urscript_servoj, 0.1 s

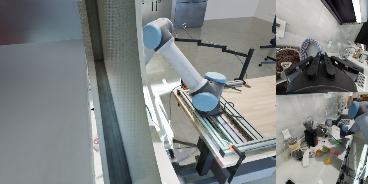R joints -225 -41 101 -243 -82 -22, 652 -420 241, 79 -61 5, -58 -73 37, 8. Camera 631 762 774, -19 -79 -58, -97 24 0
servoj([-3.9323, -0.7222, 1.7575, -4.2347, -1.4316, -0.3762])
rq_move(232)

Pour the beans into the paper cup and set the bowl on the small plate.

servoj([-3.9259, -0.6922, 1.7489, -4.3116, -1.4347, -0.4132])
